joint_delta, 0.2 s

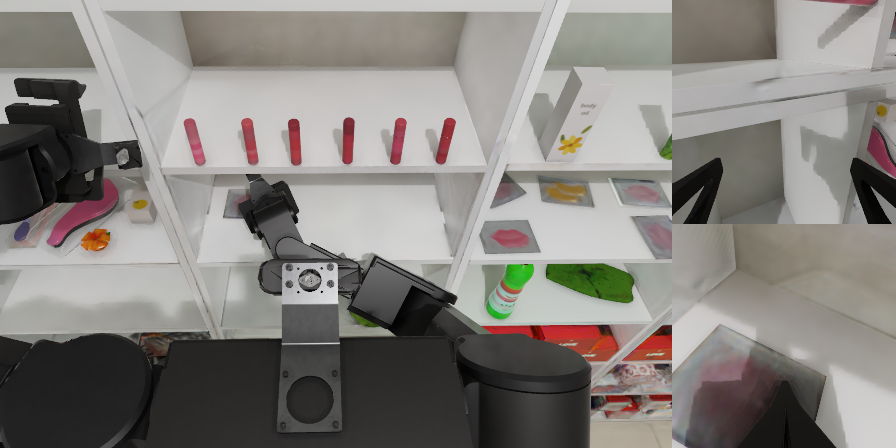R joints -43 -3 62 -86 -8 -38 64, 521 115 14, 82 23 -52, 38 -90 20, 0. L joints 87 -76 -38 132 61 -42 -81, 338 294 338, 93 -3 -36, -36 3 -93, 99. Camera -144 -15 715, 65 -2 -76, -2 -100 1

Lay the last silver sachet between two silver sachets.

R546515531434552462527500 L500500500500500500500499
